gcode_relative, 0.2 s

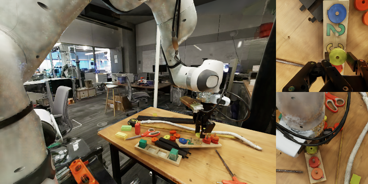R 630 -87 68, -5 7 -100, 58 81 2, 35. Camera 62 -303 398, 63 75 -21, 76 -65 -3

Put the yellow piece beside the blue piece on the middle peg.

G91 G1 X-0.5 Y0.6 Z-2.0 A0.0 B0.0 C0.0 S0.0
